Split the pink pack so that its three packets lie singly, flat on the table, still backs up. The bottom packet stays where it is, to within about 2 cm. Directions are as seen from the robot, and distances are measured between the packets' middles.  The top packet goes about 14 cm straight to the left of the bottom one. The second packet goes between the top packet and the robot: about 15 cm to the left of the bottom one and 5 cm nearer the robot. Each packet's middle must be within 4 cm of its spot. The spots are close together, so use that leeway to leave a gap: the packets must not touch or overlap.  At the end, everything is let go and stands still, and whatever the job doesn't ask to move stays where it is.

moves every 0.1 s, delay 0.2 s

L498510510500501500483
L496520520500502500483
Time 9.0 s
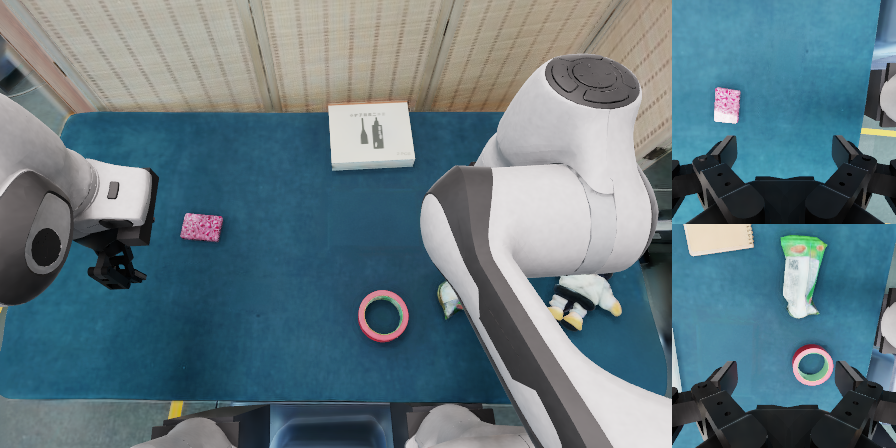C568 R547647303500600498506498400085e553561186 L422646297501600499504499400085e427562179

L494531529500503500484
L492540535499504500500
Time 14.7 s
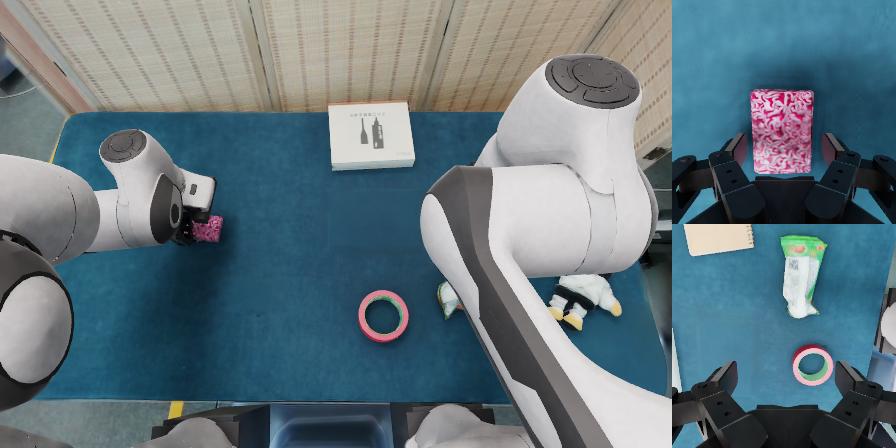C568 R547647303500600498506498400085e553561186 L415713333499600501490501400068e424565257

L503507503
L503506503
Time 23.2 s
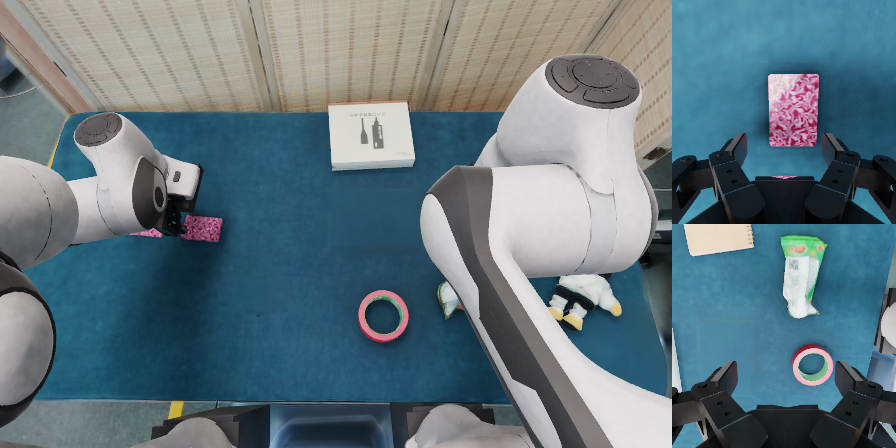C568 R547647303500600498506498400085e553561186 L412705336502600501490501401068e423563252

L508500492
L509500493
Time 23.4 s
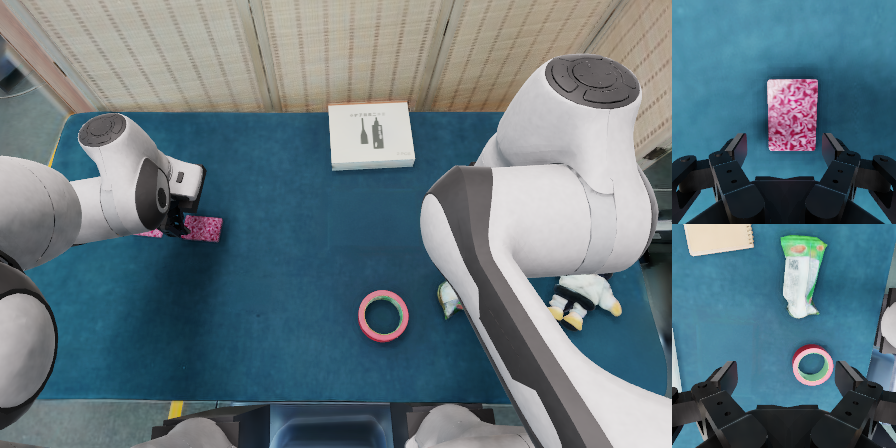C568 R547647303500600498506498400085e553561186 L414705335502600501490501401068e423563252

L507500493
L504500494
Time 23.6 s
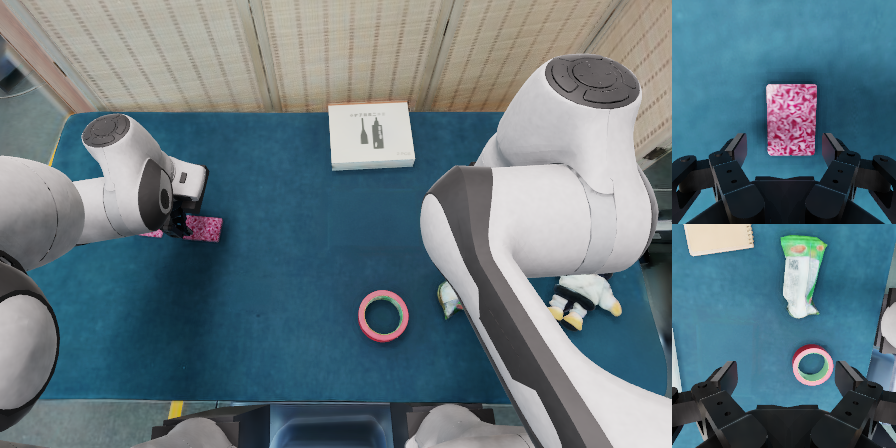C568 R547647303500600498506498400085e553561186 L415706335502600500490501400068e423563252

L501499495
L499499495
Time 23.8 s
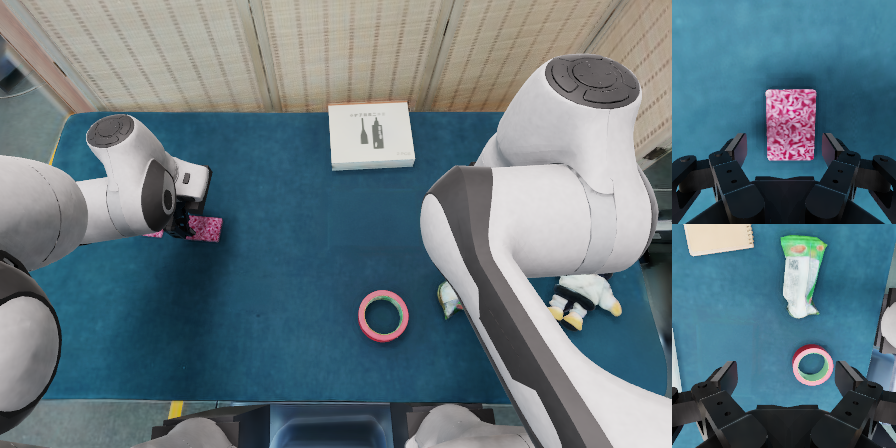C568 R547647303500600498506498400085e553561186 L416706335502600500490500401068e424563252

L499499495
L499499495
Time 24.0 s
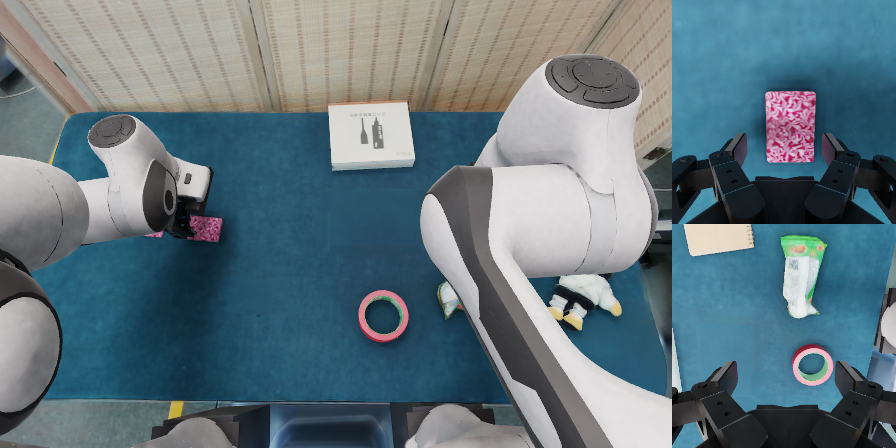C568 R547647303500600498506498400085e553561186 L416706335502600500490500401068e424563252

L499498496
L499498497
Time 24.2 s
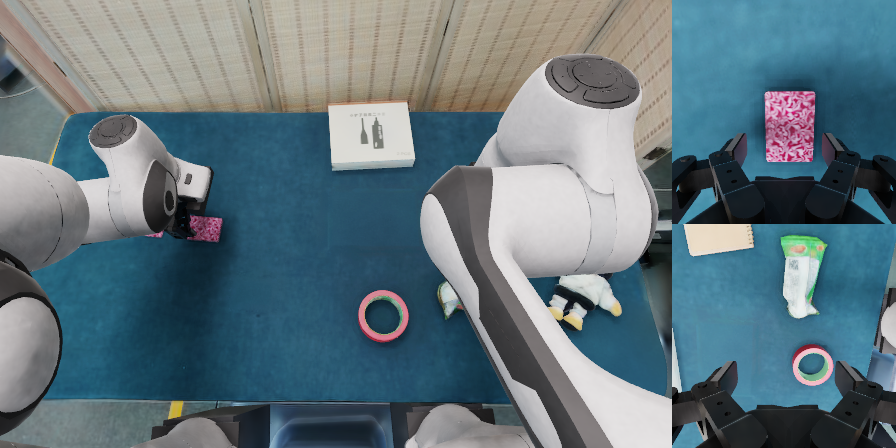C568 R547647303500600498506498400085e553561186 L416706334500600500490500400068e424563252

L498498498
L497499499
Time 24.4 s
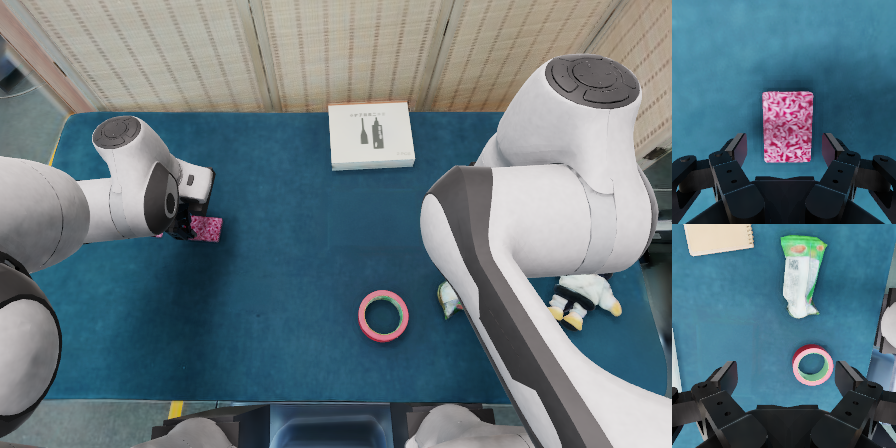C568 R547647303500600498506498400085e553561186 L417706334500600500490500400068e424562252

L497500500
hold
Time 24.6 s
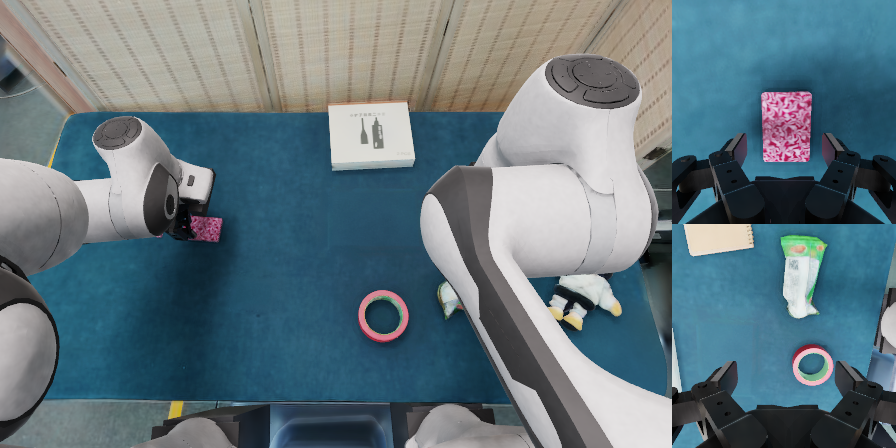C568 R547647303500600498506498400085e553561186 L416705333499600500490500400068e424562251

hold
hold
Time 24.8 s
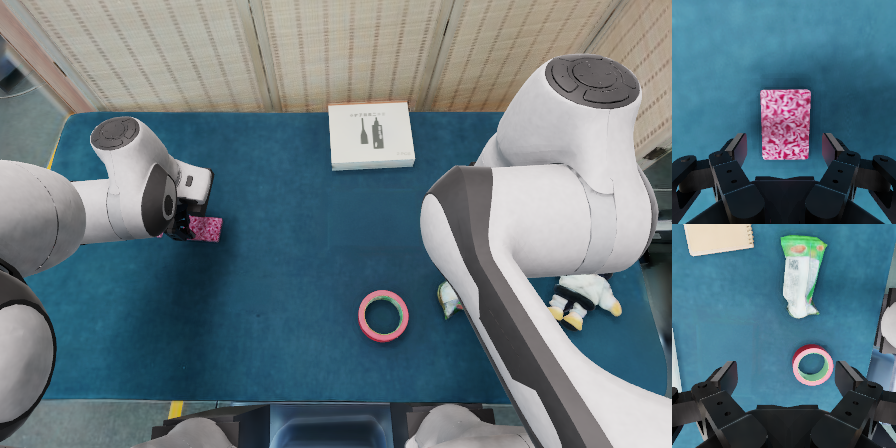C568 R547647303500600498506498400085e553561186 L416705333499600500490500400068e423562251

hold
hold
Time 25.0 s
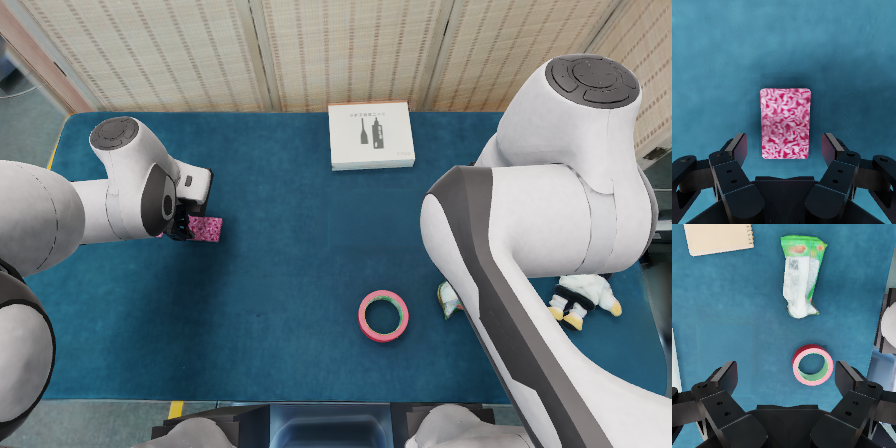C568 R547647303500600498506498400085e553561186 L416705333499600500490500400068e423562251

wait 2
L500510500
L500516499
L500520499
L500523499
L500523500
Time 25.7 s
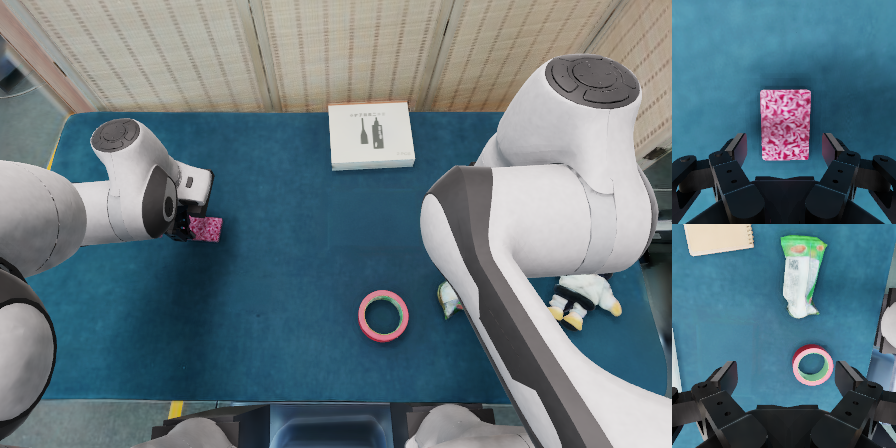C568 R547647303500600498506498400085e553561186 L416707333499600501490501400068e423562252

L500521502
L500518502
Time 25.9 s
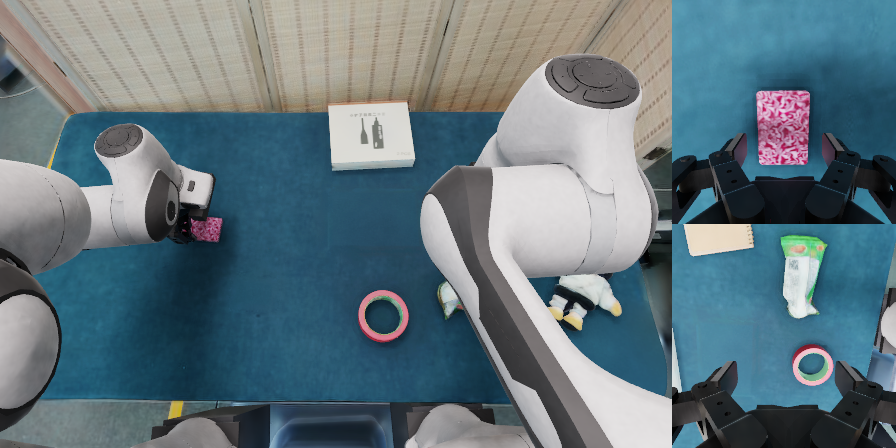C568 R547647303500600498506498400085e553561186 L416710332499600500490500400068e423563254

L500515503
L500514503
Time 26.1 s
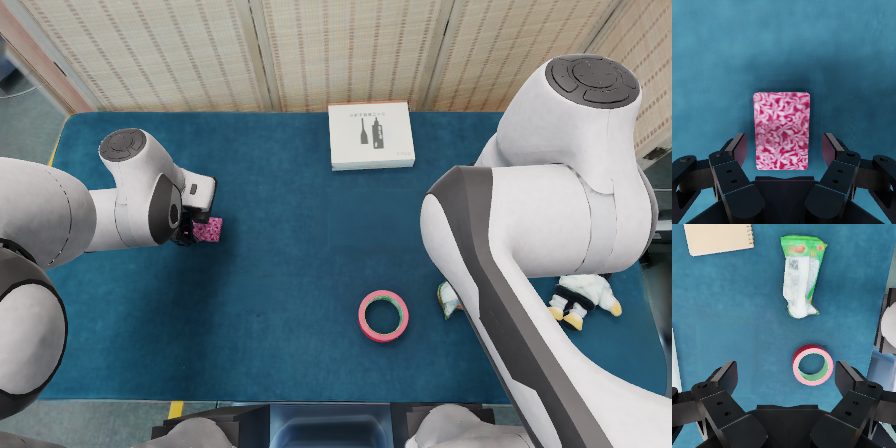C568 R547647303500600498506498400085e553561186 L416712332499600500490500400068e423564255

L500514504
L500513504
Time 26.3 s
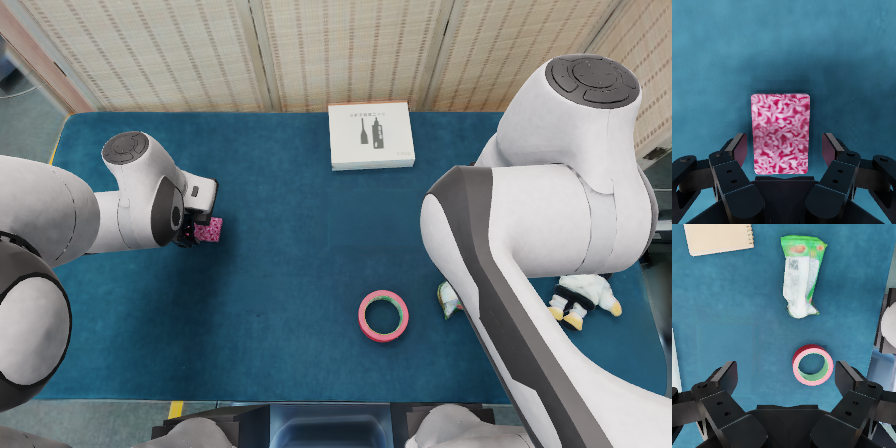C568 R547647303500600498506498400085e553561186 L416713332499600500490500400068e423565257

L500511504
L499508504
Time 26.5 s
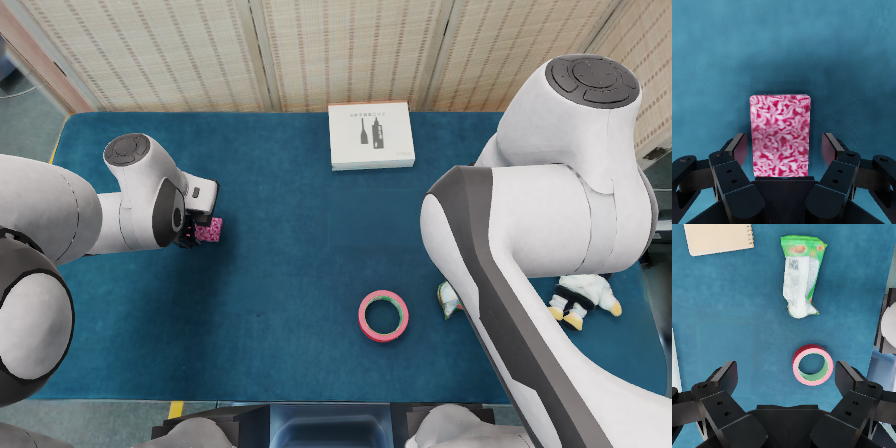C568 R547647303500600498506498400085e553561186 L416714332499600500490500401068e423565257

L499506505
L499505505
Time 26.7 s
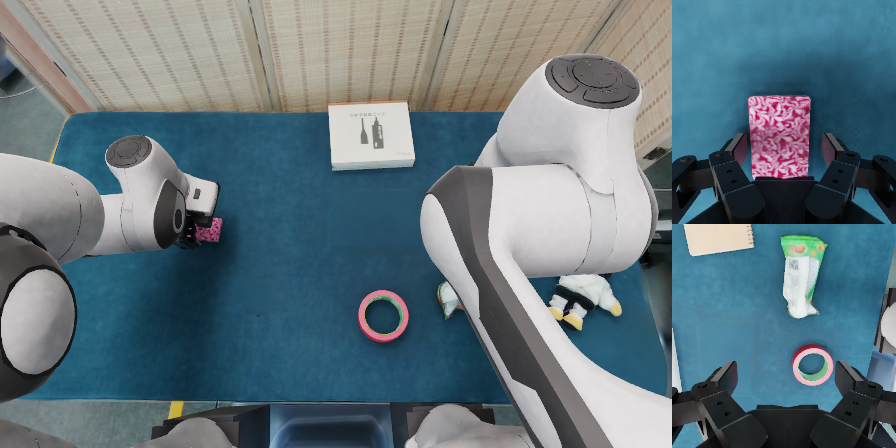C568 R547647303500600498506498400085e553561186 L416715331499600500490500401068e423566258

L499505505
L500504504
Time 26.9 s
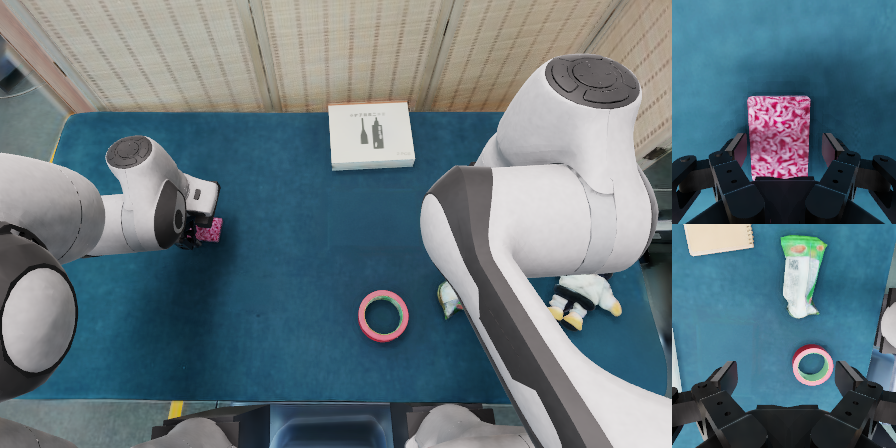C568 R547647303500600498506498400085e553561186 L416715332499600500490500400068e423566258

L500503503
L501502502
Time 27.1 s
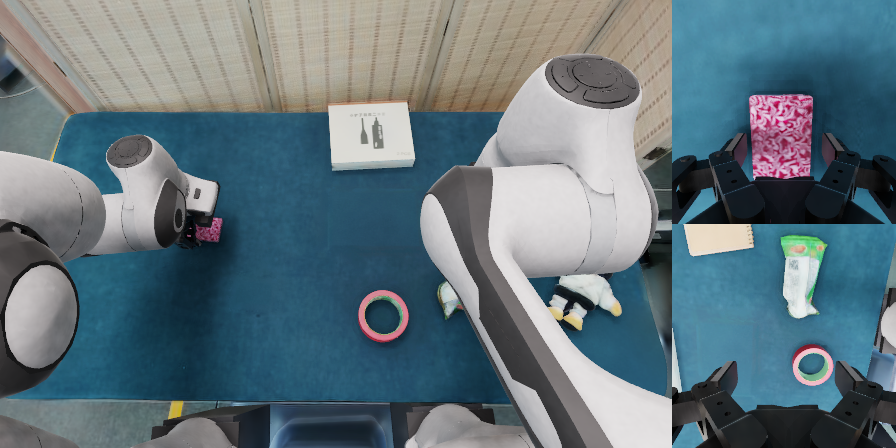C568 R547647303500600498506498400085e553561186 L416716332499600500490500400068e423567259

hold
hold
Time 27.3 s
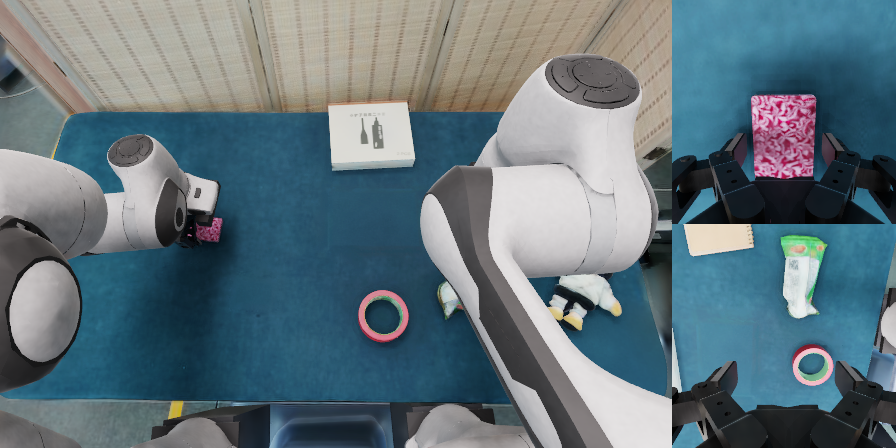C568 R547647303500600498506498400085e553561186 L416717333499600500490500400068e423567260

hold
hold
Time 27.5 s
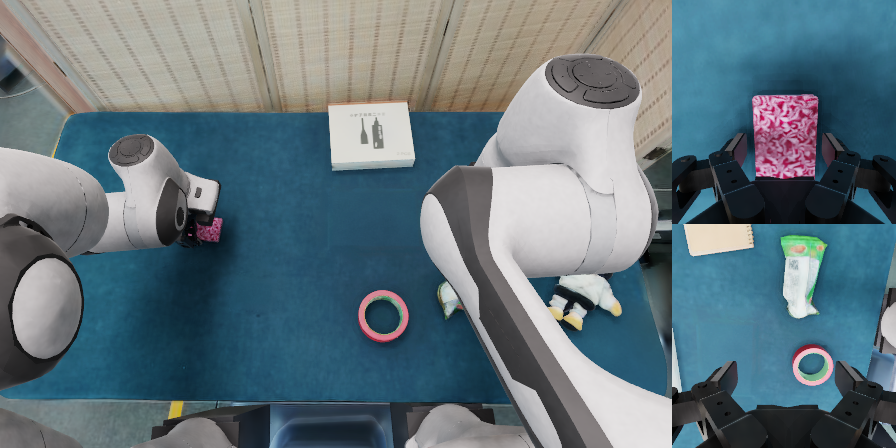C568 R547647303500600498506498400085e553561186 L416717333499600500490500400068e423567260

hold
hold
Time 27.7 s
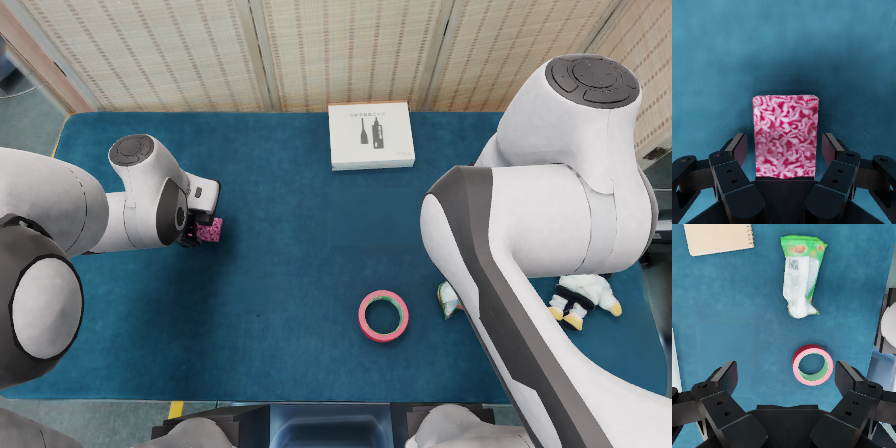C568 R547647303500600498506498400085e553561186 L416717333499600500490500400068e423567260

hold
hold
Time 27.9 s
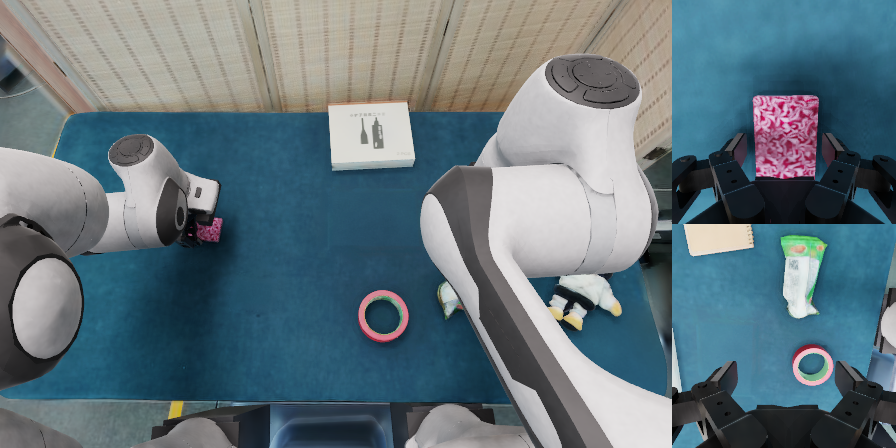C568 R547647303500600498506498400085e553561186 L416717333499600500490500400068e423567260

hold
L500498499501500500460
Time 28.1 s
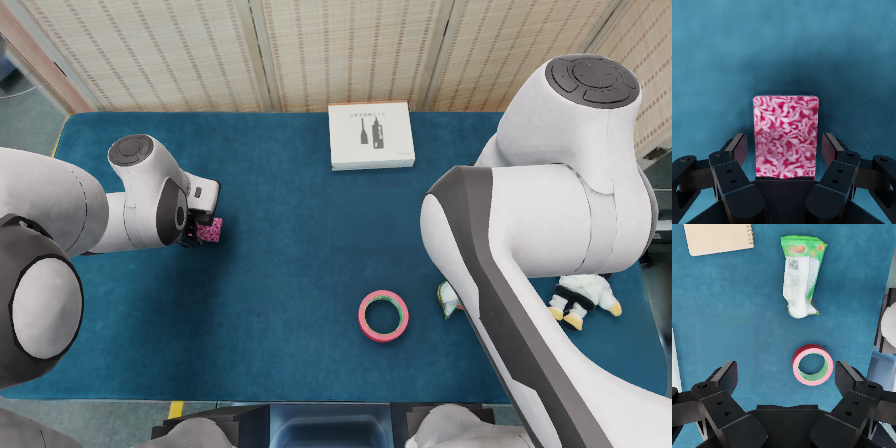C568 R547647303500600498506498400085e553561186 L416717333499600500490500400068e423567260

L500498499501500500460
L500499498500500500460
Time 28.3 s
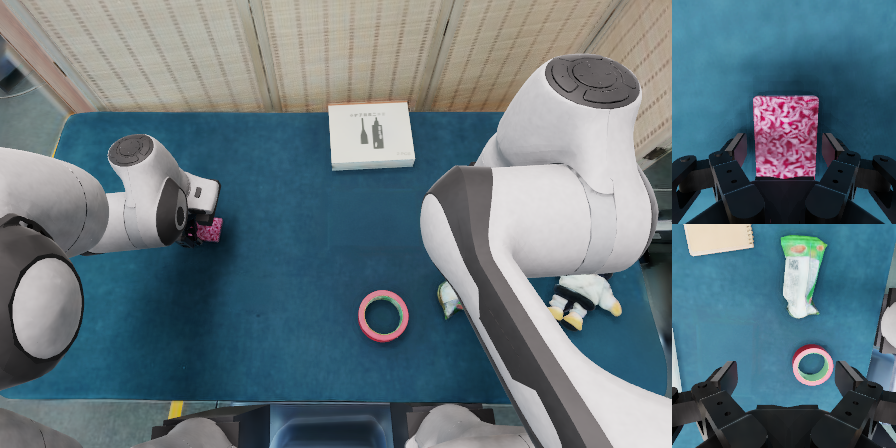C568 R547647303500600498506498400085e553561186 L416717333499600500490500400066e423567260

L500499497500500500460
L500500497500500500460
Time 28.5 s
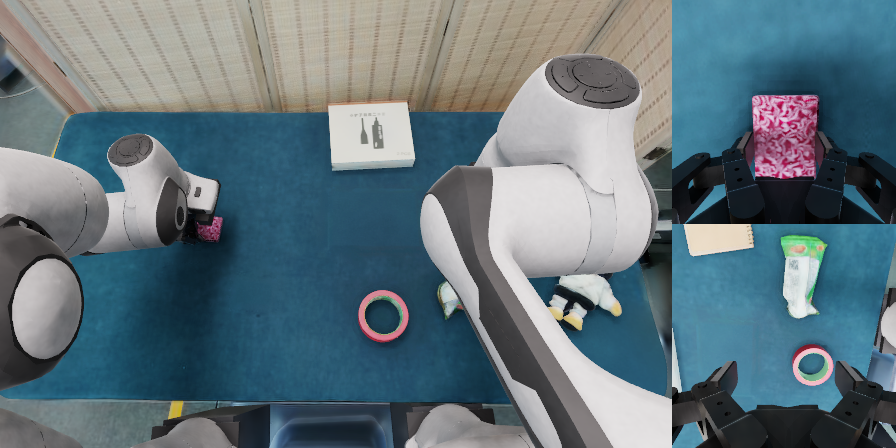C568 R547647303500600498506498400085e553561186 L416716334499600501490501400053e423567260

L500500497500500500460
L500495497
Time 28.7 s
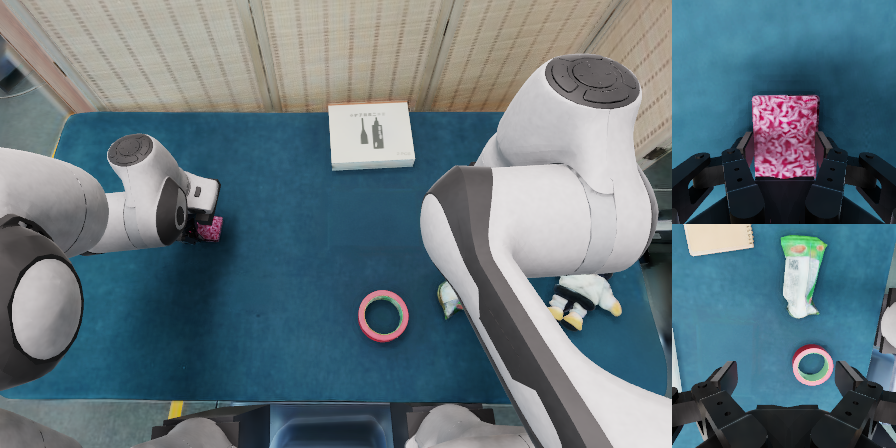C568 R547647303500600498506498400085e553561186 L416717333499600501490500400053e423567260

L500491498
L495481496
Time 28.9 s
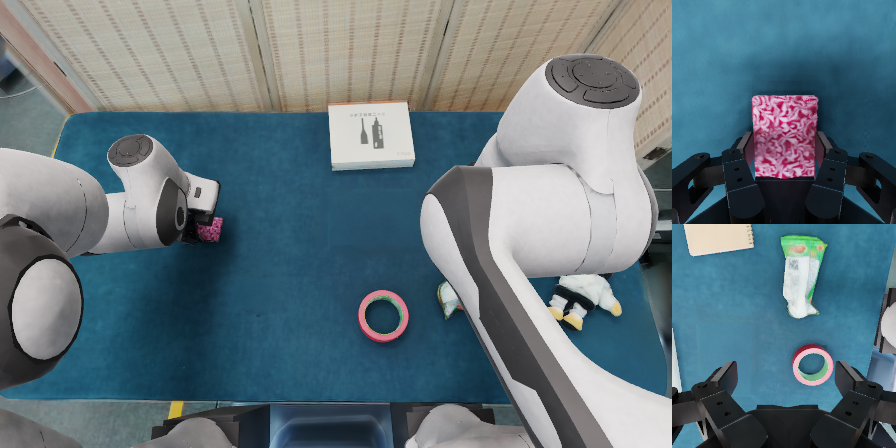C568 R547647303500600498506498400085e553561186 L416717333499600501490500400053e423567260

L489471493
L477468485
L466469479
